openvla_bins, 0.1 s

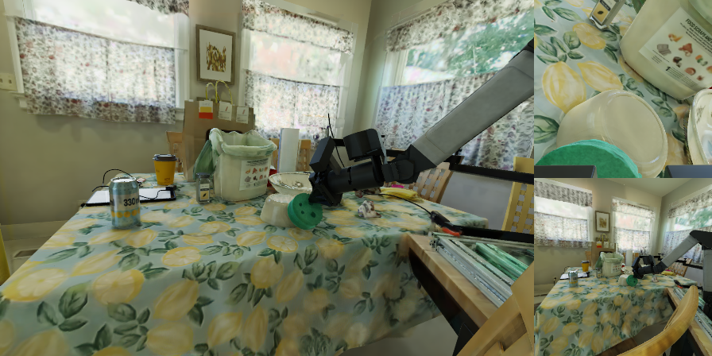R 127 58 617, -68 19 71, 42 -69 59, 9. Camera 276, 7 -97 -22

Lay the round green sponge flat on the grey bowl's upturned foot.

127 123 130 119 135 131 29
